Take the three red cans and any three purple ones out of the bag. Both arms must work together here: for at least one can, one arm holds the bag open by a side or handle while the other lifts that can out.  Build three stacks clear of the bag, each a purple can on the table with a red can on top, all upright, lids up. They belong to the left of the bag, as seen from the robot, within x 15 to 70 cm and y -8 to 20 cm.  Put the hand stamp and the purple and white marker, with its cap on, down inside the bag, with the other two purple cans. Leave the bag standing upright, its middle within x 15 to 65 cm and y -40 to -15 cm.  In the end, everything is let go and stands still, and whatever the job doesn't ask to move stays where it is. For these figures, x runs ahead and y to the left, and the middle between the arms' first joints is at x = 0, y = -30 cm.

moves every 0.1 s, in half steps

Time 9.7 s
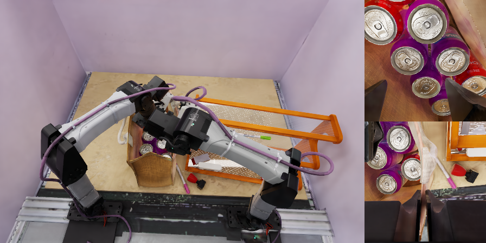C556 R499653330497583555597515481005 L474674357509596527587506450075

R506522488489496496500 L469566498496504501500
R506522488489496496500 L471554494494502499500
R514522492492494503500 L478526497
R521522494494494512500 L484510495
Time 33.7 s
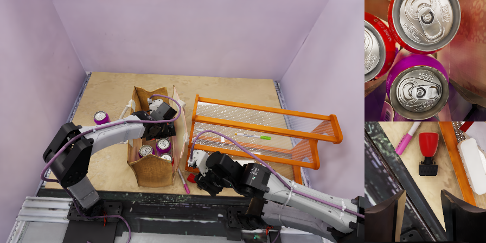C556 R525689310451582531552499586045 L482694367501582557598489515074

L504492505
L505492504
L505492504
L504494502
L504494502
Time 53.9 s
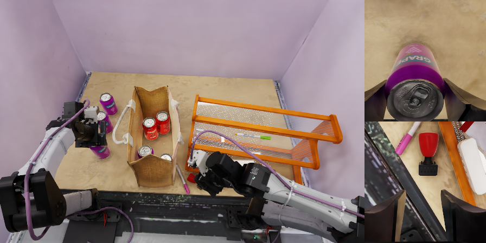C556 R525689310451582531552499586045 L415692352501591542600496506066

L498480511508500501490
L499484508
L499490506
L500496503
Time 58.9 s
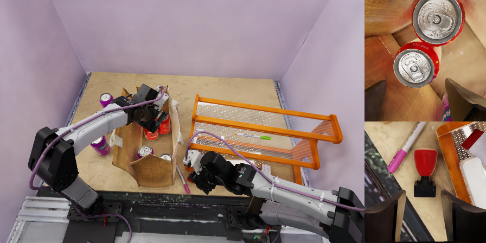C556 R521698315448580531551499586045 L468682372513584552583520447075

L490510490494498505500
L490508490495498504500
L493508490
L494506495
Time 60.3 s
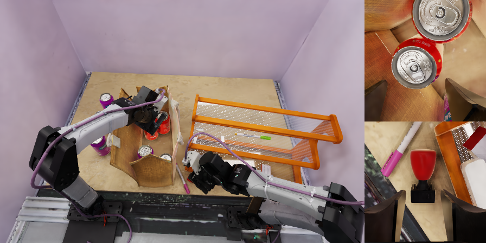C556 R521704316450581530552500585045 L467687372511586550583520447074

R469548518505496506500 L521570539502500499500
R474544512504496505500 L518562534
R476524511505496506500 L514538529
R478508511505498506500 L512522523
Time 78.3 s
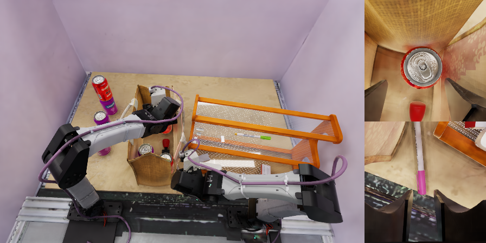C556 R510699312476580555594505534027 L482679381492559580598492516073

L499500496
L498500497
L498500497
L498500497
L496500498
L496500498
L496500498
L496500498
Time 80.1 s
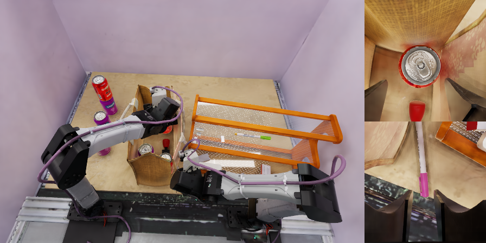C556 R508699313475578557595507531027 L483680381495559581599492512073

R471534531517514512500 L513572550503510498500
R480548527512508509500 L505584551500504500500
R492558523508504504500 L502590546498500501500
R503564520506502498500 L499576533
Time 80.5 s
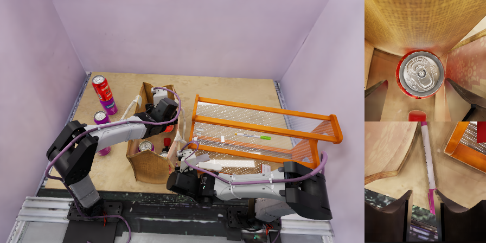C556 R504703316474574562596511527026 L485685386499557582599490508073

R514568515504502492500 L491568522494498505500
R518558507500500490500 L488562514492496506500
R520546500499498488500 L488558507490498507500
R519534496498496491500 L491556504492498506500
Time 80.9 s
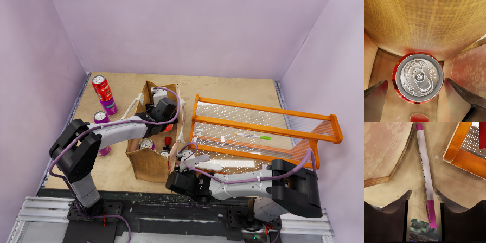C556 R504708318475573564596510526026 L484686387499557582599489508073

R515526494497496492500 L491554504492498506500
R515526494497496492500 L491554504490498507500
R515526494497496492500 L491554504492498509500
R515524494498496494500 L491554504492498509500
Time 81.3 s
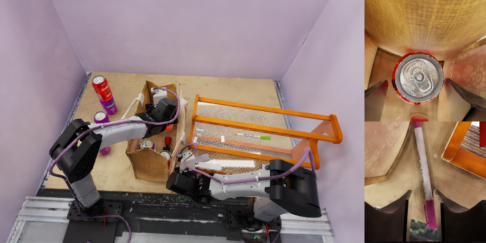C556 R505710318476574563596509527026 L484687387499557582599489508073

R512516496 L490552503492498509500
R506504498 L490546503493498508500
L490536503495498506500
R500496503 L490530503496498505500
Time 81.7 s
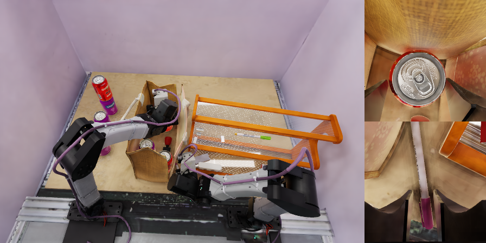C556 R506712317476575562596507528026 L484690388499558581599490508073

R501496504 L490528503496498505500
R501496504 L490526503496498505500
R500496503 L491524502495498504500
R500496503 L491522502495498504500
R500496503 L491522502495498504500
R501496504 L490522500496498505500
R501496504 L490520500496498505500
R500496503 L491520502496498505500
R500496503 L490520500495498504500
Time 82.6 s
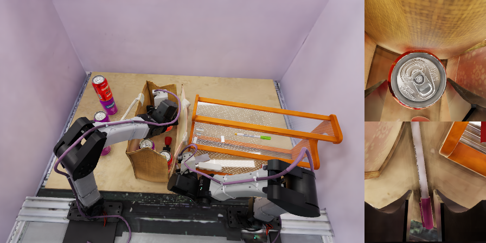C556 R506712317476575562596507528026 L484691388499558581599491509073

R501496502 L490520500
R500496503 L492516499
R501496502 L490514500
R501496502 L492512499
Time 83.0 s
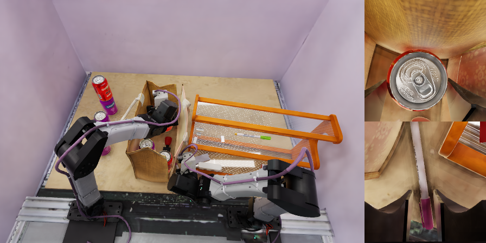C556 R506712317476575562596508528026 L484692388499559581599491508073

L492510499
L492510499
L492510499
L493508498
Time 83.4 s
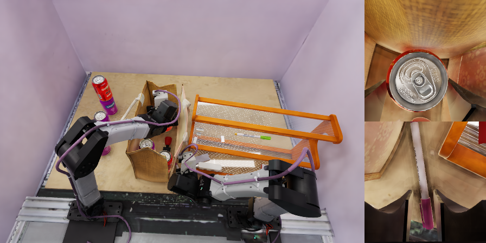C556 R506711318476574563596508527026 L484693388499560580599491508073

L494506499
L494504499
L494502499
hold
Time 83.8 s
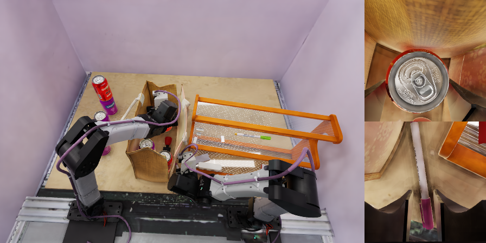C556 R506711318476574563596508527026 L484693388498560580599491509073

hold
hold
R500502500499500498474 L497500500501500502477
R500502500500500497474 L497500500501500502477
R500502500499500498485 L497498500501498502483
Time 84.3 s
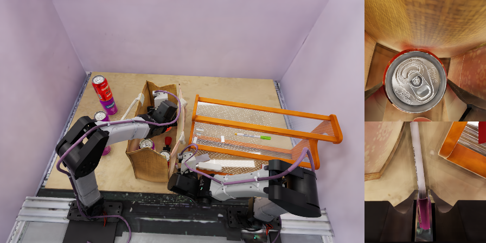C556 R506711318476574563596508527011 L484694388498560580599491509068

R500502500499500498490 L497498500501500502483
R501502502499500498490 L497498500501498502483
R500502500499500498490
R510480490499500496490 L499478498501500502490
R518458481498502494490 L500458497
R533430461498502494490 L501426494
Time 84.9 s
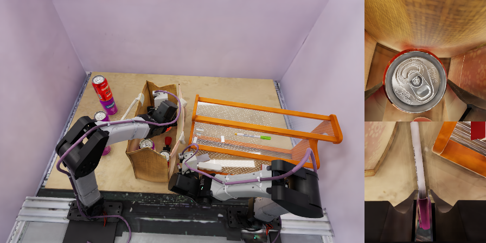C556 R508709317479576562596505526011 L484694387498561579599492509068

R537406445 L500394493500502500490
R539384446 L500342480
R545372454501504494490 L501294472510502493490
R547356480499510488490 L508248467518502484490
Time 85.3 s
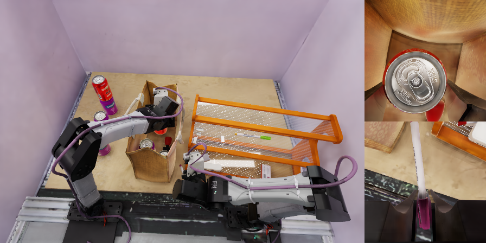C556 R511691309475575562596509527011 L481686382492568573600503508068

R548344497496512485490 L511224464524500479490
R549336509495514484490 L499228458523498480490
R551336512494514482490 L485246449520496487490
R542342523492512483490 L472264446516498491490
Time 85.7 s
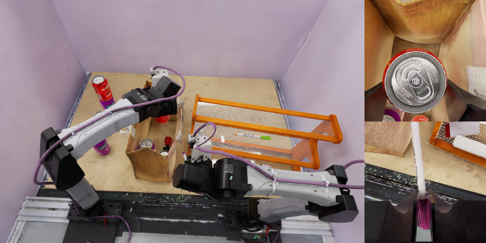C556 R512662310478575562597511521011 L484655376498566575600498505068

R529356533491508482490 L464270442514498492490
R498386571489510486490 L437282452518504487490
R471408599487508492490 L414300464519508486490
R429438620491508504490 L377364482516512488490
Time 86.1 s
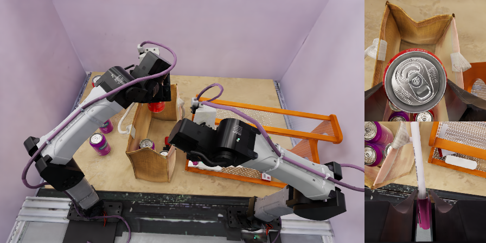C556 R510640325486575564599512507011 L478629370501564577600495502068

R397456624496506518490 L348392493514516489490
R363470607505502534490 L330406496518518487490
R337472599514500549490 L333412497523522488490
R327476589517498557490 L348428503528526491490
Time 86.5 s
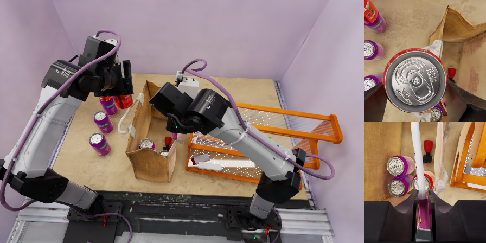C556 R494638343484572567598522500011 L447626370500568573600495505068

R324476588520500560490 L359440518532528493490
R356514572508498541490 L387478529539524499490
R390552557498498521490 L411506538548522504490
R441580539488496504490 L459540535549520509490
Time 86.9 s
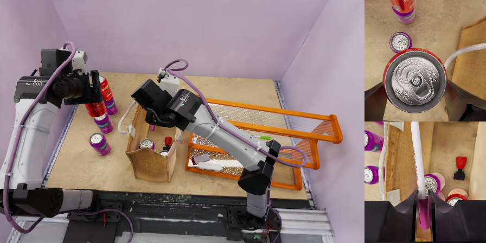C556 R477644354477568569595532500011 L422640368498573569600496508068

R474588529485496494490 L493548535549520509490
R493574520485496494490 L511526542552518509490
R498568514487496492490 L513510548553516508490
R489550506490494497490 L516482548551514505490
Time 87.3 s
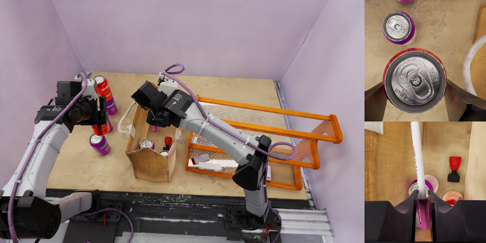C556 R479654357483573566596527495011 L422664364499575566600499503068

R483534500493492500490 L516468548548512504490
R479520498495492504490 L513436550548510501490
R477514500498492504490 L511434544541508502490
R479514498498492504490 L509432538536508501490
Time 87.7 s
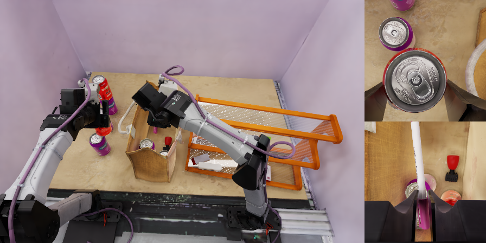C556 R479656358483574565596526495011 L422666366499571571600501501068

R479514498498492504490 L509432536533506501490
R482514499497492502490 L509434533532506499490
R487510500498494501490 L509432533532506499490
R493506500 L508434534532506499490
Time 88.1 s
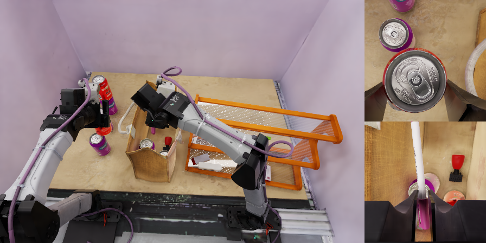C556 R477657358481575563596527497011 L422665366499569572600501500068

L507436532530506500490
L508446531526504498490
L506458525519504498490
L506470521514502499490
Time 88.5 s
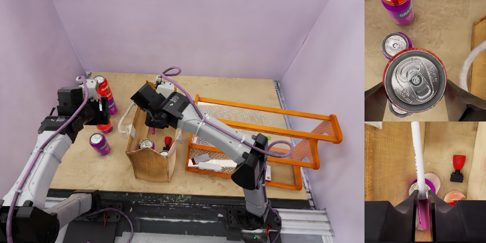C556 R476658358480575563596527498011 L423661369501563578600501498068

L501476514509502498490
L500482510507500500490
L499488506
L497496502
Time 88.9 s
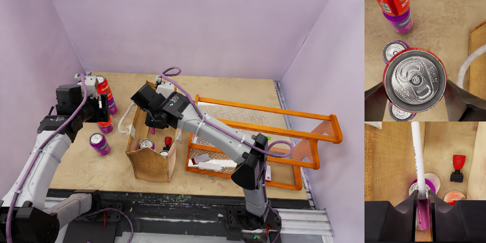C556 R476658358480575563596527498011 L424658371502559580600501497068

hold
L498502497
hold
hold
L498502497
L498502497
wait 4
R499518516501480492490 L488506517496502498490
R497538532502460486490 L478510534494504495490
R505572544497458480490 L464516552490504493490
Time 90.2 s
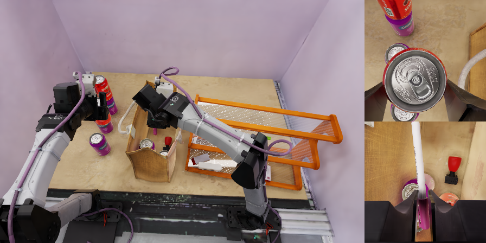C556 R478662360480577561598521505011 L421657373502559580600500498068

R509592548494462479490 L455528561487504492490
R510608540490474483490 L458534561487506492490
R508624531487484482490 L461530559490506493490
R500622527486490485490 L478526544495506494490
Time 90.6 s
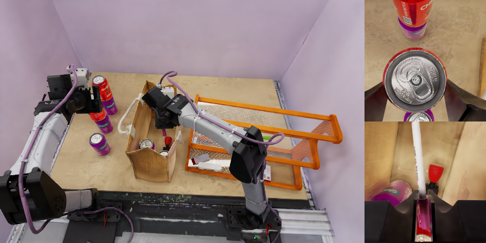C556 R484678366485583554599509512011 L413661381501565576600497501068

R490614530490492490490 L491526529499506496490
R475598531493494498490 L502526513500506497490
R467588529497494502490 L506528508499506496490
R460580530499496506490 L505536504498506497490
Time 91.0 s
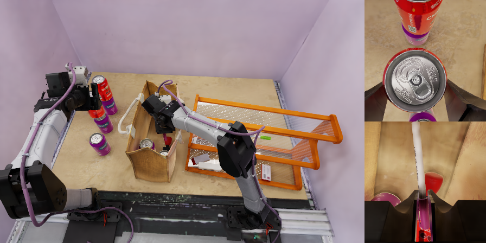C556 R483694369489586550599504514011 L412660384502563577600497500068

R459578528499496506490 L507544500495506496490
R462570523 L508546497492506496490
R466562518500496503490 L506542495492504496490
R471534514501496504490 L506536498494504495490
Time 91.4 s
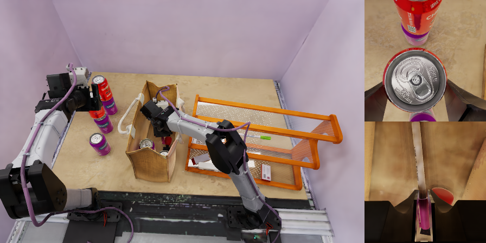C556 R481706371491587549599503514011 L412661384502563577600497500068

R474512512502496506490 L506536498494504495490
R480498513503498508490 L506536498494504495490
R481496512502498506490 L508536497494504495490
R481498512502498506490 L506534495492504496490
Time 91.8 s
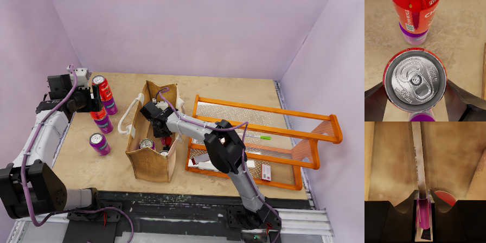C556 R480707371491587549599503514011 L412664384503564577600496499068

R480496510502496506490 L503524498495502496490
R483496508502496506490 L500512500
R488494504 L499510498
R491494502 L500510497
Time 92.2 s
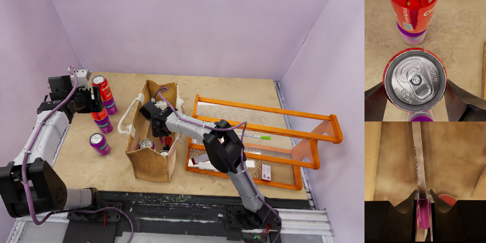C556 R478707372488586549599505515011 L412665384505564577600495498068

R494494502 L499510496
R497494502 L501508494
R500496503 L501508494
R500496503 L499508496
R500496503 L499508496
L499508496
L501508494
L501508494
L501508494
L499508496
L499508496
L499508496
L499508496
L499508496
L499508496
L499506496
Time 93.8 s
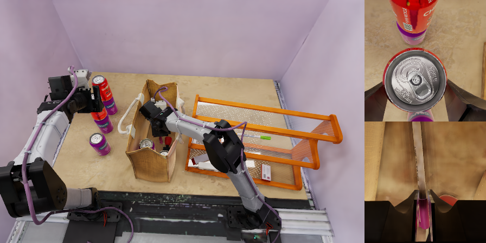C556 R478707372487586549599506516011 L412665384505564577600495498067

R500498500500502500516 L499506496496500501516
R500498500500502500516 L499506496496500501516
R500498500500502500515 L499506496496500501514
L501500494
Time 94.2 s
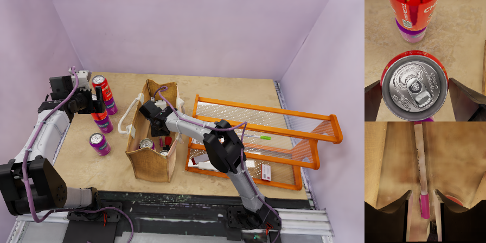C556 R477706373487586550599506516026 L412666384505565575600494498082

R504502499 L500494497
R504502499 L500492500
R503502498 L500492500
R519474486498500497500 L505462494499504498500
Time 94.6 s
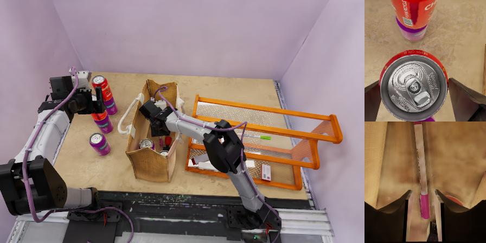C556 R477706373487586550599506516026 L412667383505566575600495499082

R536446471495500494500 L510432487498508497500
R547408463496502495500 L524392482498526497500
R554374455 L538364481503544498500
R534340455506502508500 L555388469502566496500
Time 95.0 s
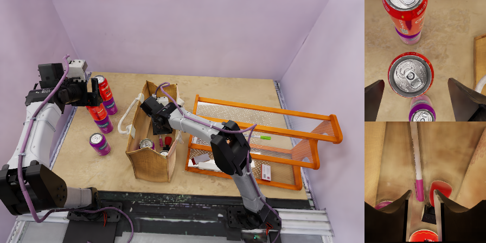C556 R481695370487586550599506516026 L414650382512564576599496488082

R517330452511504514500 L566424458498582497500
R495326454516504521500 L575458447490590497494
R477324450520504523500 L581466445490592497494
R469324448522502526500 L600462440495592496494
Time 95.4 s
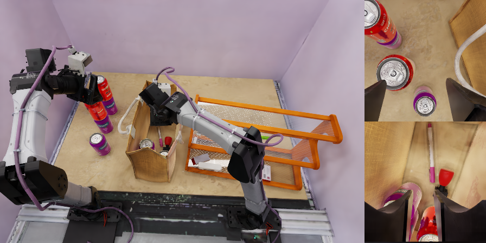C556 R477668366476578558597518517026 L422641377537566565588498453077

R467324452523502528500 L615460434496590495500
R483324458524502532500 L646470424498586494500
R498322464526502535500 L669476419498584494500
R565372449517502522500 L682486412497580492500
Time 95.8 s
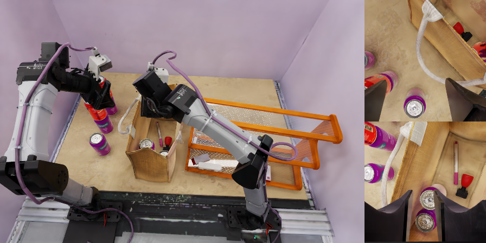C556 R472642361463564567592532521026 L442638368559568544561498421075

R621412438510500513500 L679482412498576494500
R664454426501500502500 L676478412500574493500
R677474426499498498500 L672476412500572493500
R669486436495494496500 L671482415498572494500
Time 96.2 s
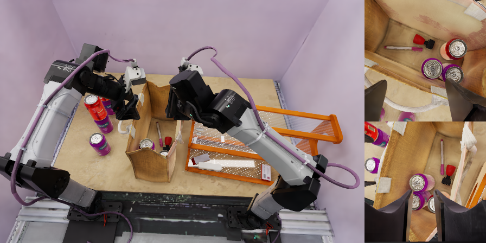C556 R496629351461558572591537520026 L469636355571568519526499403075

R661504435491488492500 L671488418496570495500
R655512440489484488500 L663502424500568493500
R650516441487482490500 L654512428503566490500
R633518448487482490500 L589552449503544488500
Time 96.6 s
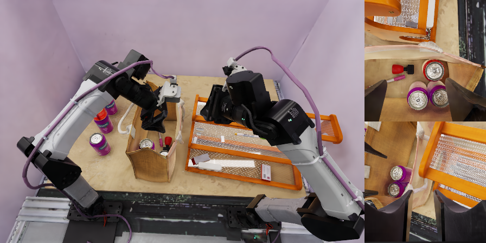C556 R524622345462556573591538519026 L493639342572569492491499400075

R614520452488482491500 L540580473506524485500
R578524464488486491500 L496606481505510486500
R557530475487490492500 L480600483508504484500
R521534482485488494500 L482578486511504482500
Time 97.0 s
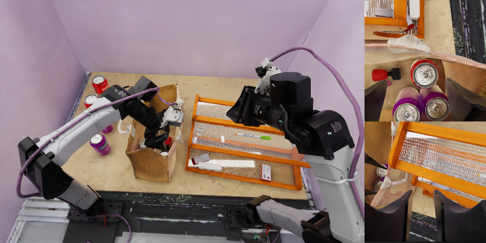C556 R540620342465556575592536516026 L491661336569571486486494401075

R502534486486486495500 L483574488508506481500
R489530486489486496500 L484556489505506484500
R489526488490488497500 L483544490504506485500
R490526490492490499500 L484526492504506485500
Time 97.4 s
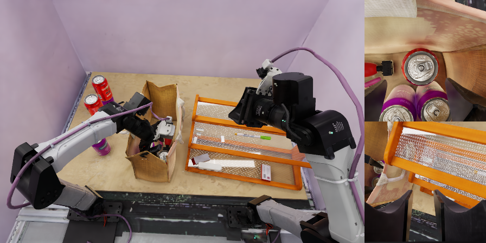C556 R541621342464557573592535518026 L485674335569571487486495401075

R488524491492490499500 L483520490504506485500
R491524492492492499500 L482518489502506486500
R494518495494494499500 L480522487499504488500
R498510497 L490510487496504488500
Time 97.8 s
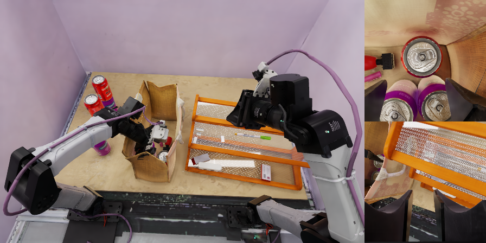C556 R540624341461560570591536520026 L481678336571570490486500401075

R500506500 L498506481493506490500
L505506476490506493500
L505506476488506494500
L504506475488506494500
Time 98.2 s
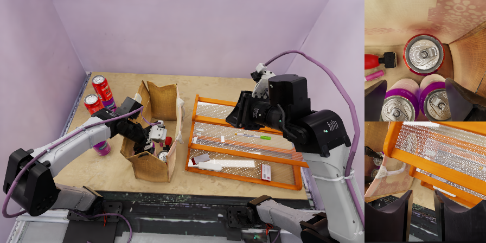C556 R540624340460561569591536521026 L480678336572569491486501401075

L504506475488506494500
L503506478488504494500
L502506479490504497500
L500506483492502499500
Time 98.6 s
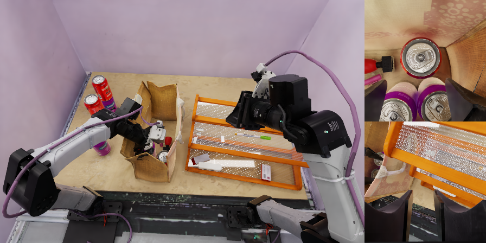C556 R540624340460560569591536521026 L481678335574566488485499401075

L498506487493502500500
L497506490494500502500
L497506492
L496504495
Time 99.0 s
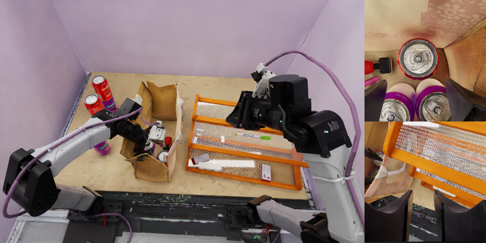C556 R540624340460560569591536521026 L481678334574566487484498401075

L498504497
L498504497
L498504497
L513518500501498502500
L528534504504496499500
L541554502504496499500
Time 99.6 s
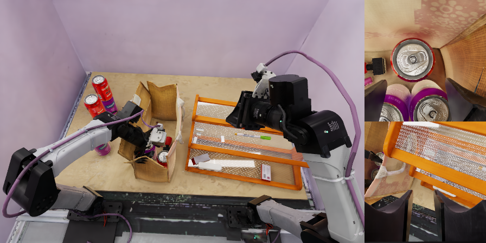C556 R540624340460560569591536521026 L482682331573566484483495402075

L553560508508496497500
L553546521510494497500
L543548508506496501500
L532524509
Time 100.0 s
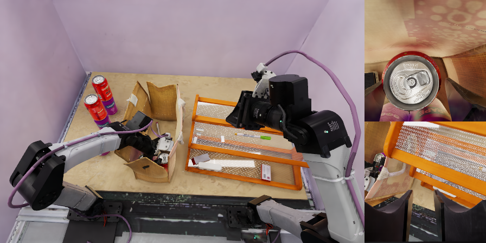C556 R540624340460560569591536521026 L488692330574566484482496402074

L517510512503494500500
L508500514503494500500
L506500511502494503500
L506500511502494503500
